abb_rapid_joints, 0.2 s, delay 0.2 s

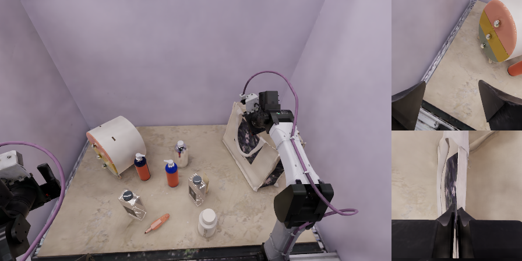R joints -1 103 112 -53 -4 -22, 467 -316 274, 71 5 -71, 29 -93 23, 2. L joints 30 42 71 -54 2 1, 190 409 328, 80 42 -43, 47 -88 0, 87. Camera -86 -33 839, 70 -5 -71, -5 -100 2
T_ROB_R: MoveAbsJ [-1.4,103.1,111.7,-53.1,-4.0,-22.2], vmax, fine, tool0;
T_ROB_R: g_MoveTo 2.5;
T_ROB_L: MoveAbsJ [30.0,41.5,70.8,-54.1,1.9,0.6], vmax, fine, tool0;
T_ROB_L: g_MoveTo 86.8;

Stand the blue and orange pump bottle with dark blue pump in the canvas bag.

T_ROB_R: MoveAbsJ [7.4,100.3,115.6,-58.5,8.5,-16.8], vmax, fine, tool0;
T_ROB_R: g_MoveTo 0.0;
